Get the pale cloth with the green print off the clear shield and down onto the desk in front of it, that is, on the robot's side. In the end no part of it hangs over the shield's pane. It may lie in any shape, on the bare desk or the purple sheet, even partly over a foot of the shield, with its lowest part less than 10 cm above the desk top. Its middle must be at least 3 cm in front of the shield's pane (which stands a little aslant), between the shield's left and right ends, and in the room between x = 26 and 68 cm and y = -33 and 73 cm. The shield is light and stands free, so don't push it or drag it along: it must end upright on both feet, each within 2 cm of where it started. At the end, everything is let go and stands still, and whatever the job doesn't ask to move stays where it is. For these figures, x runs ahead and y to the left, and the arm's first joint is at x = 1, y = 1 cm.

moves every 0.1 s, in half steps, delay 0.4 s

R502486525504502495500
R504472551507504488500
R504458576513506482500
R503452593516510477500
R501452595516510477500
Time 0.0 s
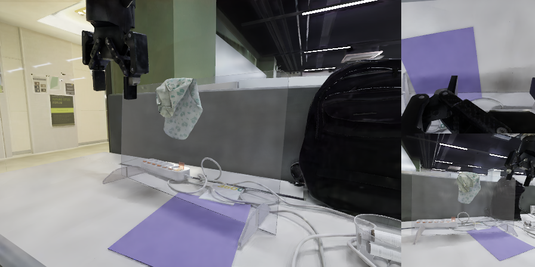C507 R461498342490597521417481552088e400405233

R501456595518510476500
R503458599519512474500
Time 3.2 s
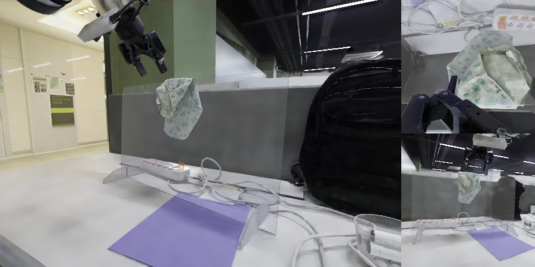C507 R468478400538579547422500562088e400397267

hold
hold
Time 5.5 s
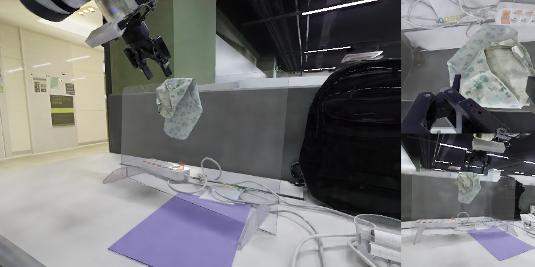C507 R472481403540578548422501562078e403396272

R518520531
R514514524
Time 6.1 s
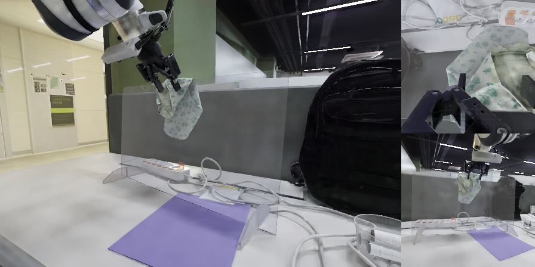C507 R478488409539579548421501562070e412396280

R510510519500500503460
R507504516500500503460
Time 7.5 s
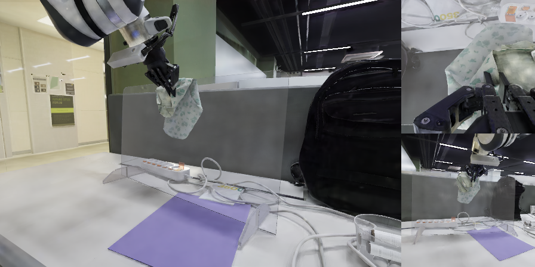C507 R480490412538578549421500562013e416396284

R495466493
R490432487
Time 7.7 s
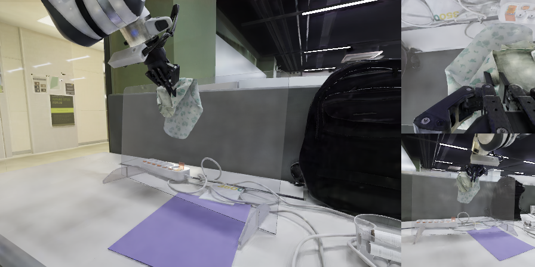C507 R480490413538578549421500562013e416396284

R485400480
R479368469
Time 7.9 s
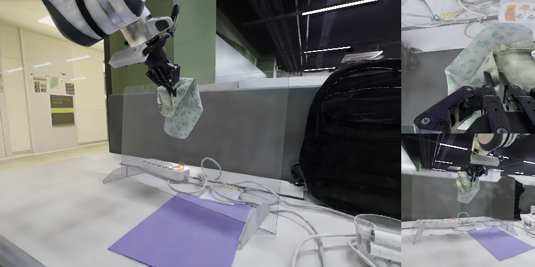C507 R480490413538578549421499562013e416396284

R473350457501500493490
R467346443501500493490
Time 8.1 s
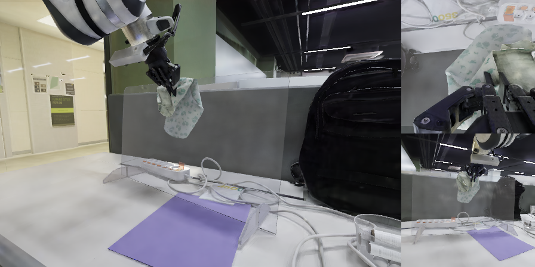C507 R480489413536579549421498562013e416396284

R460354433
R453366422
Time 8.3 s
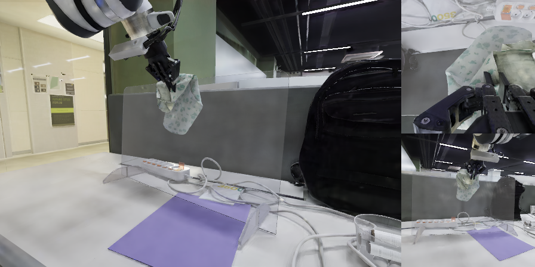C507 R479484413535580549421498561013e414396282

R448376415
R450396416
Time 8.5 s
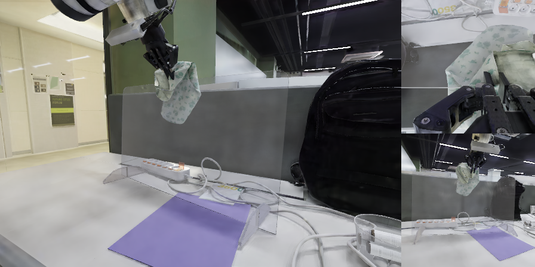C507 R478474412536579549421498561013e410396277

R452410418
R467442436
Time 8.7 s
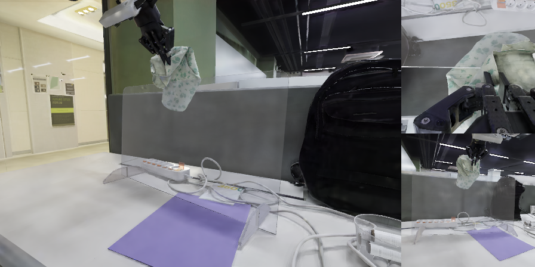C507 R476464409536579550420499560013e405396272

R480468452
R493488465
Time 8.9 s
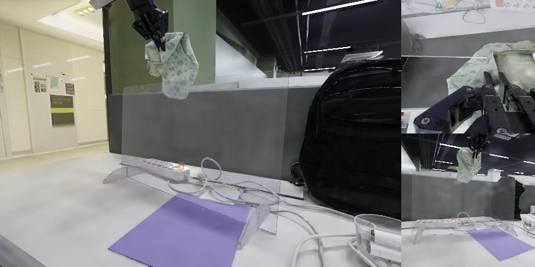C507 R472455405537579550420499560013e400397266

R498500472
R499502476
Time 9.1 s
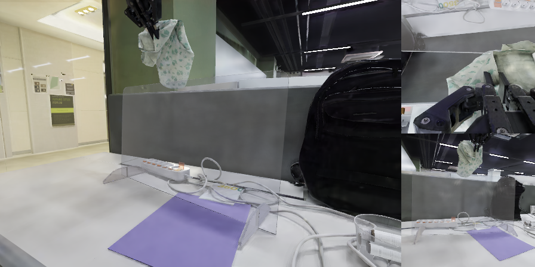C507 R469449401537579550420500560013e397398261

R499500476
R497498479
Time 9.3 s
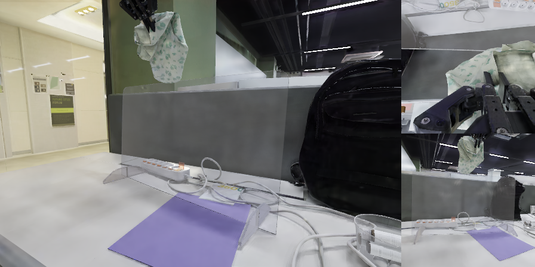C507 R467446399537578550420500560013e395399258

R495496481
R495496488
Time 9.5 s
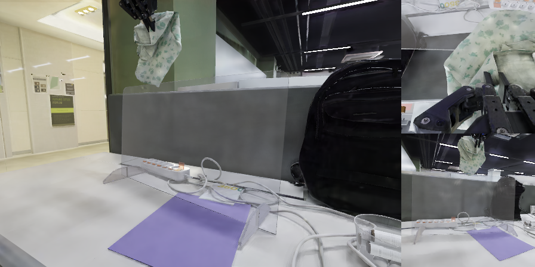C507 R467446399537579549420500560013e395399258

R498498493
hold
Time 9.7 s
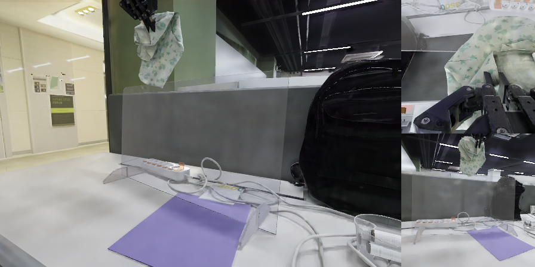C507 R468447398537579549420500561013e395399257

hold
R502502504
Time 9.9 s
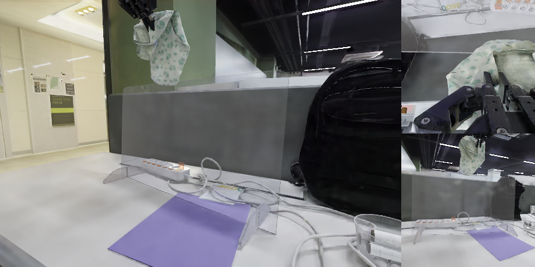C507 R467446396537579549421500561013e394399256

R500500506
R500500506
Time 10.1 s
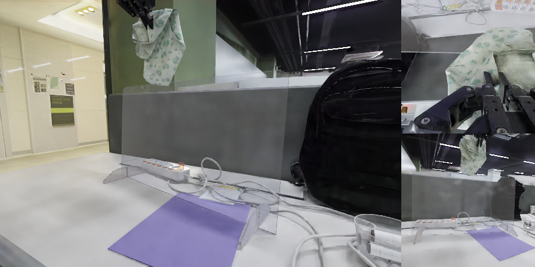C507 R467446395538578549421500561013e393400255

R500500506
R500500506
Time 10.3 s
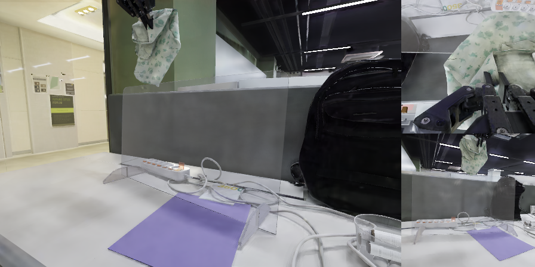C507 R467446395538578549421500561013e393400255

R500500506
R500500506
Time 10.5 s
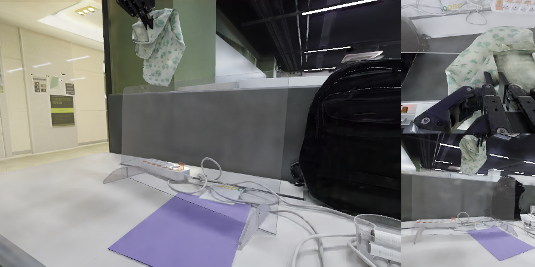C507 R467446395538578549421500561013e393400255

R500498506
R500498506
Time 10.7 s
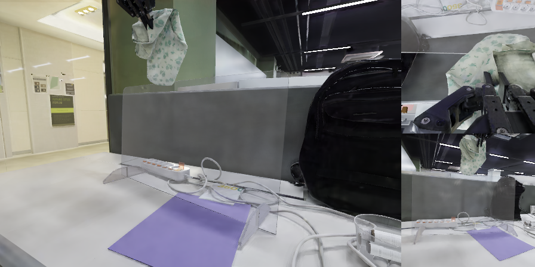C507 R467446395538578549421500561013e393400255

R500496506
R500496506
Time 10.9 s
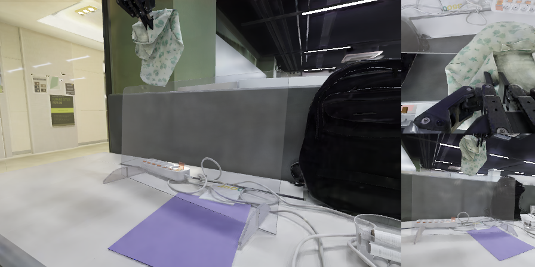C507 R467446395538579549421500561013e393400255

R500496503
hold
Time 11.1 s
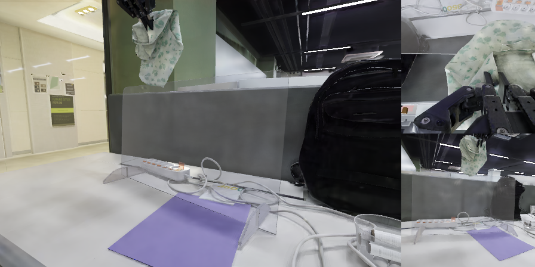C507 R467447395538579549421500561013e393399255

hold
R481510479497500503490
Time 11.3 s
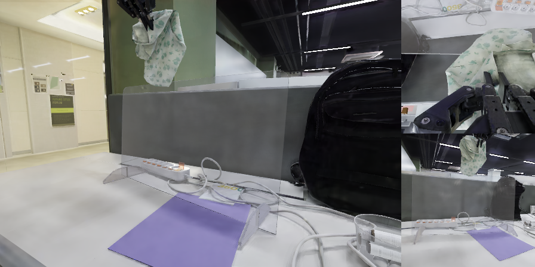C507 R467446395538579549421500561013e394399255

R463522456495500503490
R463524454493500505490
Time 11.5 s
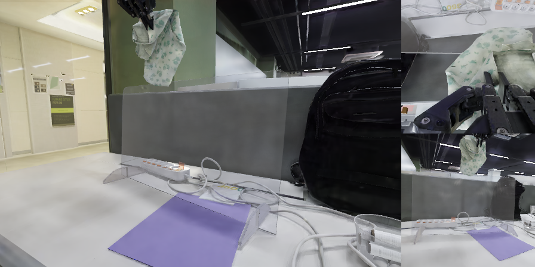C507 R467446396538579549421500561013e394399255

R459542443493502505490
R460560435492502506490
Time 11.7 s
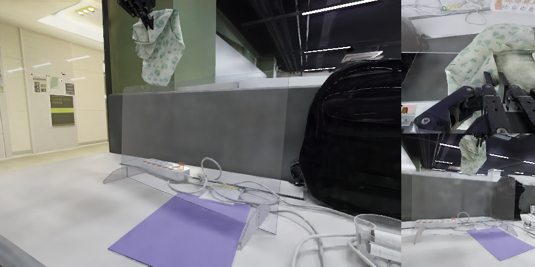C507 R467446396538579549421500561013e394399255

R458578431489502507490
R469564443491502505490
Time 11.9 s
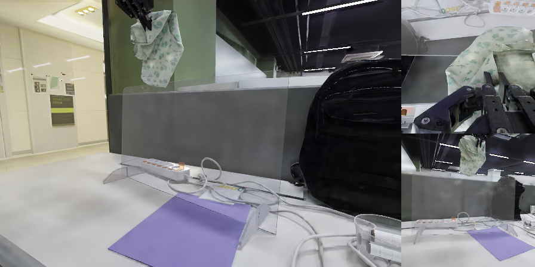C507 R465447395536580548421500561013e393400255

R473568448489502507490
R476576454488502508490
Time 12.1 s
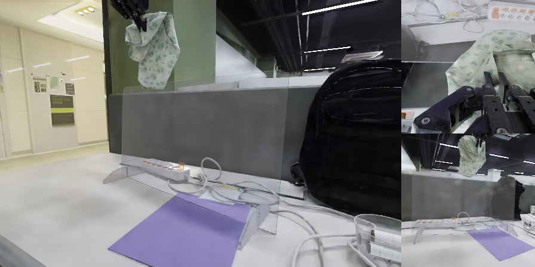C507 R462449393535581547421499561013e392400253

R473590454487502510490
R480572462491502508490
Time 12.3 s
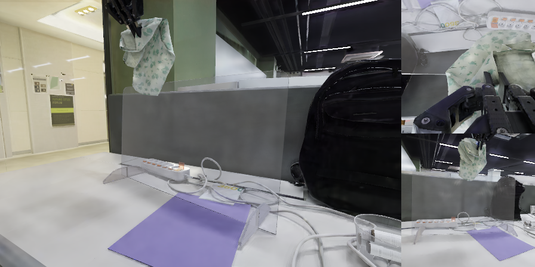C507 R459455389534583545421500561013e391401251

R480576465491502508490
R482582469489502509490
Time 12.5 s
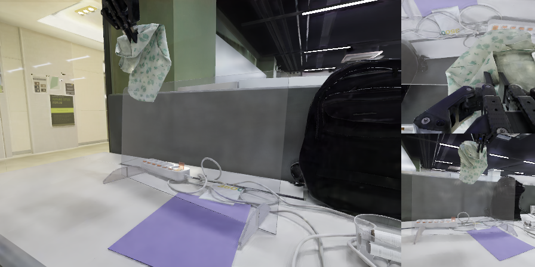C507 R458459387532584543421500561013e391402249

R480594471487500510490
R485576477489500507490
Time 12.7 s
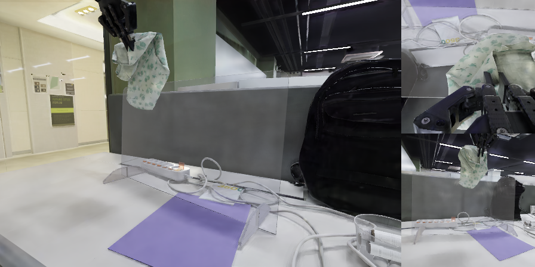C507 R456465385530587540421500561013e391402249

R487580484489500507490
R487584487489502509490
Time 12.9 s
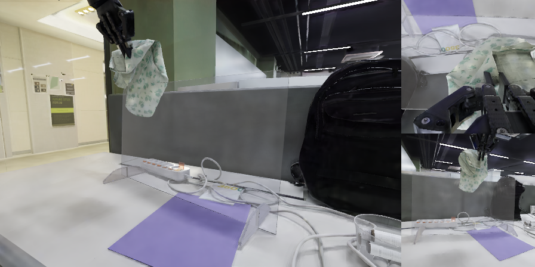C507 R455470383529588537421500561013e391402249

R487598487488502511490
R491578489492500509490
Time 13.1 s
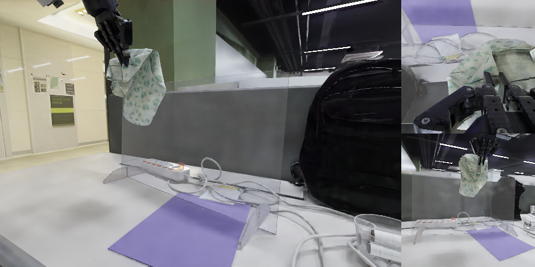C507 R454476381526590534421500561013e392401249

R492582494492500509490
R492586494491500508490
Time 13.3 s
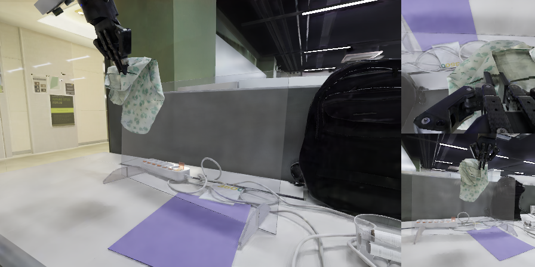C507 R453481380524592531421500561013e393401251

R492596494489500509490
R494578495492500506490
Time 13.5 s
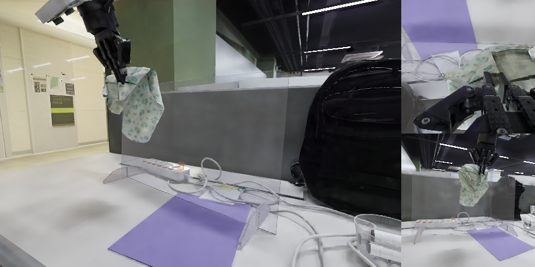C507 R452487379522594527421500561013e395400253

R495580496491500508490
R497586497491502508490
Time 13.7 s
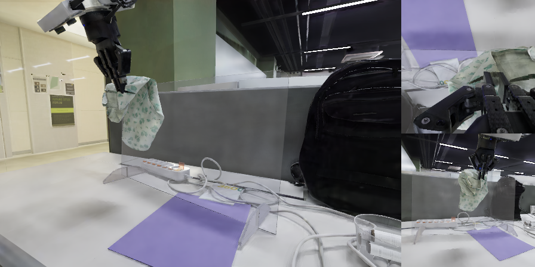C507 R451492379519595525421500561013e397399256

R498596496489502509490
R500576497492502506490
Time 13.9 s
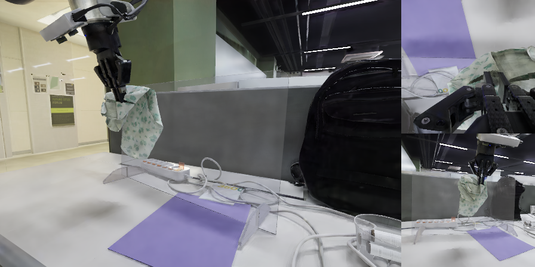C507 R451499378517596521421500561013e399398259

R504580498492500506490
R506584500492500506490
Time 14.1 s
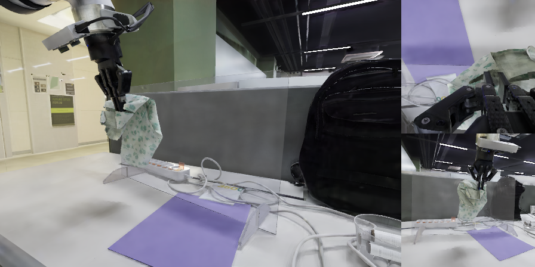C507 R450504378515597519421500561013e401397263

R507594501489500507490
R507574501492500504490
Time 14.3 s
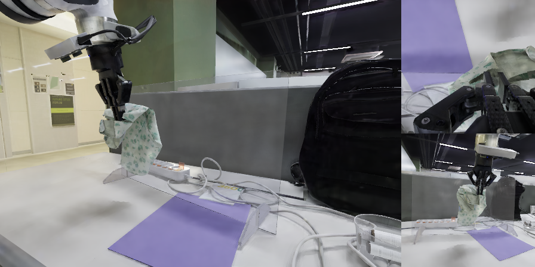C507 R449510378512598516421500561013e404396267

R510578503492500504490
R512582507493500502490
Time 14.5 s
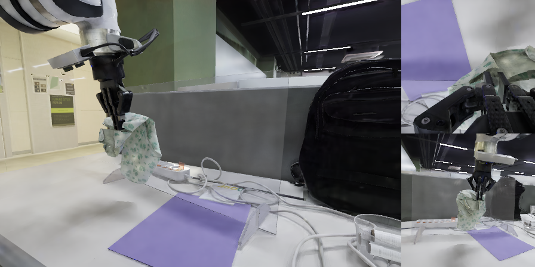C507 R449516378509599513421499562013e407396271

R512592507492498504490
R510574506493498502490
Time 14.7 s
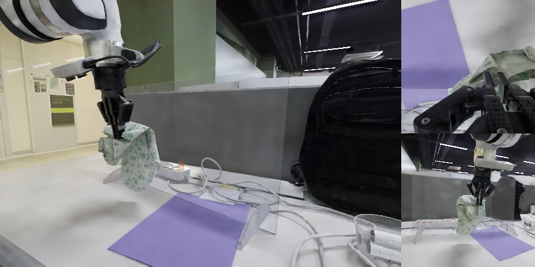C507 R448522377507599511421499562013e410396276

R511578509
R512582510496500499490
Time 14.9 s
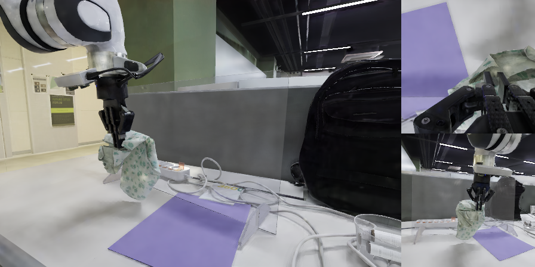C507 R448528377505600508422499562013e414396280

R511592509497500500490
R509574508
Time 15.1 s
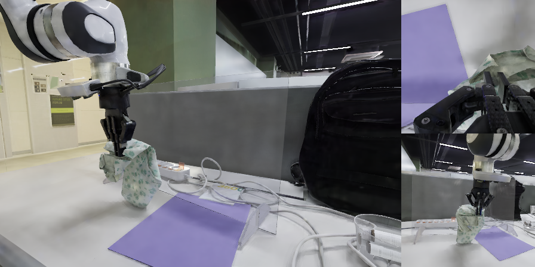C507 R449534377503600506422499562013e417397285

R514578509
R517582511
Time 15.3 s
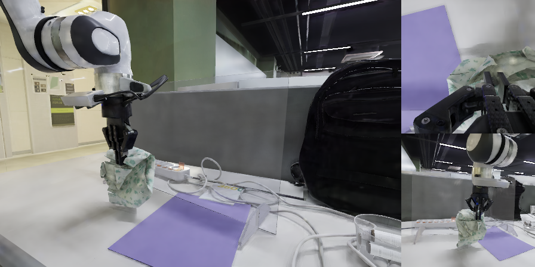C507 R449539378502600504422499562013e421398290

R516572508
R511570509
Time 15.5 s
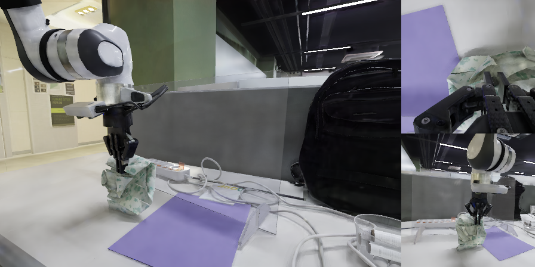C507 R449545378502600503422500562013e425400295

R508566509
R502552504500496497536
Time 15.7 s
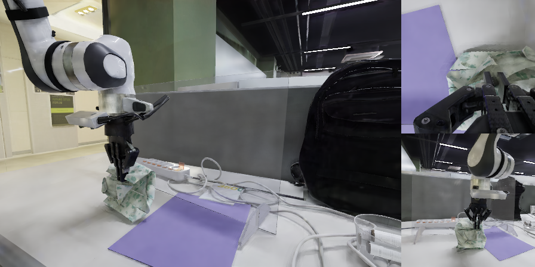C507 R449551379501600503422499562013e429402299

R500534503500496497536
R502512504501498498535
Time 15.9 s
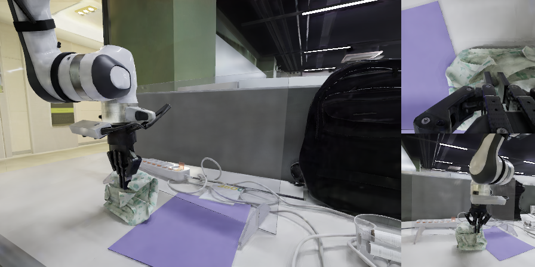C507 R451556379501600503422499563013e433404303

R505496504503498497524
R504468501503498497534
